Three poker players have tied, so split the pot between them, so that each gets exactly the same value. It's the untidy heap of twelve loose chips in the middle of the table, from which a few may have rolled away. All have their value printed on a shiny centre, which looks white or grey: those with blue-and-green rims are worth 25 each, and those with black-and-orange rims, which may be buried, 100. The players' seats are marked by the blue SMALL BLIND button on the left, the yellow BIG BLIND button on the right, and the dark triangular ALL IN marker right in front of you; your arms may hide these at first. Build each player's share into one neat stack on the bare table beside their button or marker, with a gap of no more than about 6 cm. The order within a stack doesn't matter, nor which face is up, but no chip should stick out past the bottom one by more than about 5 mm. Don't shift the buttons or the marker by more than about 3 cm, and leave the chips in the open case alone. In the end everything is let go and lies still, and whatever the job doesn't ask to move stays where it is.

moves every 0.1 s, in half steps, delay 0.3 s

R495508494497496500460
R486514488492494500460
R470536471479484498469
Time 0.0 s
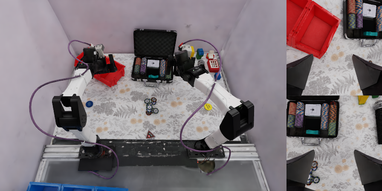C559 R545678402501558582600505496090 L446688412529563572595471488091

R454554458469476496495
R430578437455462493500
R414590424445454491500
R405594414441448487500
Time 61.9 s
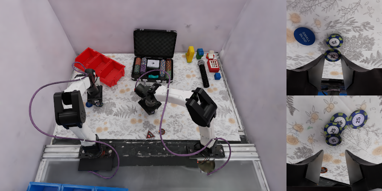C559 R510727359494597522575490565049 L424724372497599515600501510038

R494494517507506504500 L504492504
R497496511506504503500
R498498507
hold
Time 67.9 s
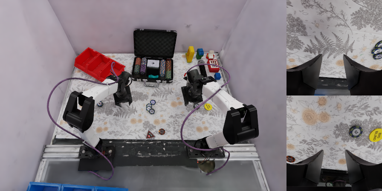C559 R569713365497596527599499514049 L475720366500598522597495523050

R502508490494494500500 L605514492508460503500
R499508493494494500500 L585520497508464506500
R502508493494496500500 L552516503508470506500
R500508494494496500500 L531510507508476506500
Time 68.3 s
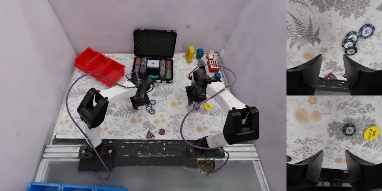C559 R571713364496596526599500515049 L499722362498597524593493536050

R500508494494498500500 L508500509507484504500
R502508496 L498492513507488504500
R503506497 L494490514505492506500
R501506499 L494490514505496506500
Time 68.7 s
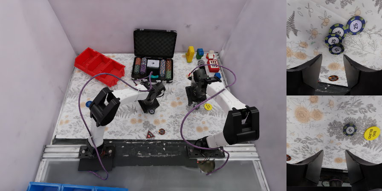C559 R571713364496597526599500516049 L508727360495597525589493546050

R501506499 L493490513505498506500
L491490511504498507500
L491492508503498506500
L493494507
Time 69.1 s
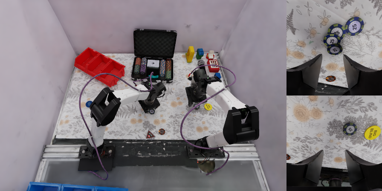C559 R571713363496597524599500516049 L508726361495596526587492548050

L493500501
L494502500
hold
hold
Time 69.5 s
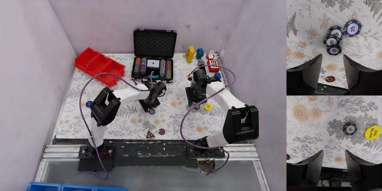C559 R571714363496597524599500516049 L507725362492596527587493548050

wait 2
L504508499
L507516496496502501500
L510522496494502500500
L511526495493504501500
L513522496494504500500
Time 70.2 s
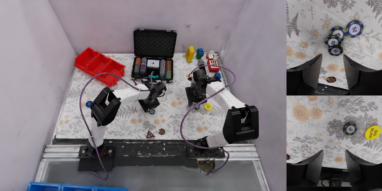C559 R571714363496597524599500516049 L507726362491596527587495548050

L516516499496504496500
L516512499497502494500
L516510499497502494500
L516508499499502493500
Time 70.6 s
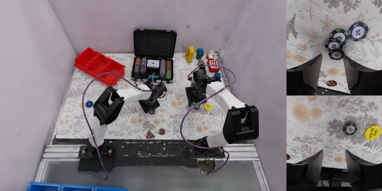C559 R571714363496597524599500516049 L507730362488596524587498548050

L516508499499504493500
L516506499499502493500
L514506498497502494500
L513506496497502494500
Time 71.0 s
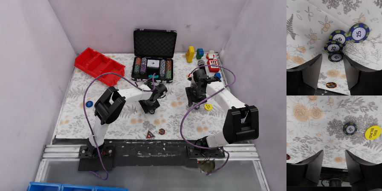C559 R571714363496597524599500516049 L507731362488596524587498548050

L513506496497502494500
L513504496497502494500
L513504496497504494500
L510502496497502494500
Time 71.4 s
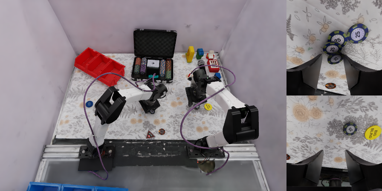C559 R571714363496597524599500516049 L507731362488596525587498548050

L510502496
L504502496
hold
hold
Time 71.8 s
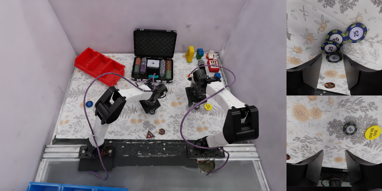C559 R571714363496597524599500516049 L509732362491597524587496548050

hold
L496500498
L496500498
L496500498
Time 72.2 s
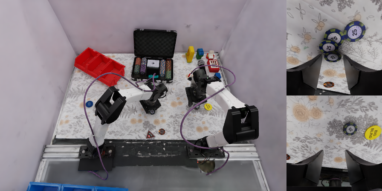C559 R571714363496597524599500516049 L509732362492597523588496548050

L496500498
L496502498
L497500497
L497502494
L499500490
L499500490
L500500492
L499498496
hold
L499498499501500501477
L499498499501500501477
L499498499501498501483
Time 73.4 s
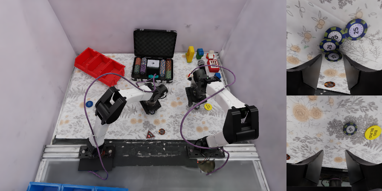C559 R571714363496597524599500516049 L509732361491597523588496547050

L499498499501498501489
L497498500501498501489
L497498500501498501489
L496498501
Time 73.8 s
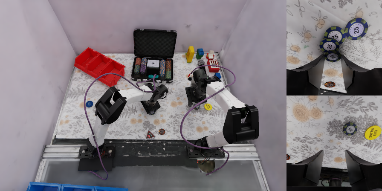C559 R571714363496597524599500516049 L510732361492597523588497547038

L496498501
R493500501500498500500 L496478501
R487500501500496500500 L497460503
R467502501500490497500 L500440503
R450502503500486497500 L505420506
R426504504502480496500 L500416511504502493490
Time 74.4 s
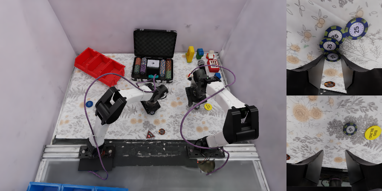C559 R571714363496597524599500516049 L509732360490597523588498548038

R418502509503478494500 L486420511504504493490
R409496514506478495500 L450438514502508493490
R405490524509478495500 L423456518497514494490
R403488528511478495500 L378474528493518496490
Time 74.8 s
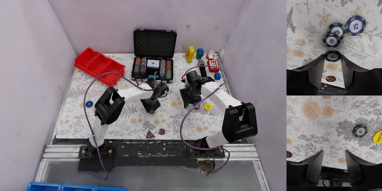C559 R561716361494598520596500529049 L508725360489597522588499548038

R403490526511478495500 L356484531492524494490
R403490523511478495500 L351486534492530491490
R403490523511478495500 L353484534493536487490
R402490524511478495500 L358482536495540486490
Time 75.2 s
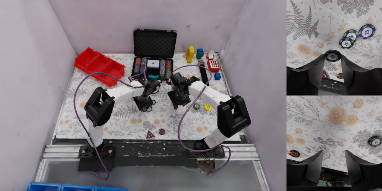C559 R546718362493598519590498544049 L491721362488597519589503545038

R400490523511478495500 L356486537493542487490
R400490520511478495500 L355488536495544489490
R402490519511476495500 L353492537495546489490
R408496516511478495500 L356496531495546489490
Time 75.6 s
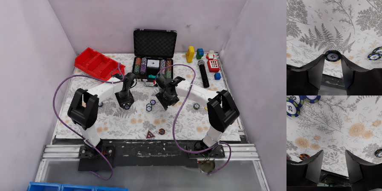C559 R530719363492598520582495557049 L464720365491599513593504538038

R413502516509476495500 L360498533496546490490
R429510512507480493500 L383502528497542491490
R440512513507480493500 L403506528497540491490
R460508510507486493500 L437508529500532492490
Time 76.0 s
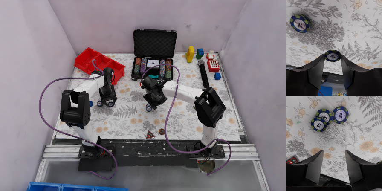C559 R514721364490597521574492567049 L439720369494600508596503526038

R471502513509488495500 L458506529500526492490
R483492516509492497500 L480500525503520492490
R490486518510496499500 L492496527506514492490
R492484518508496500500 L498494524506510492490
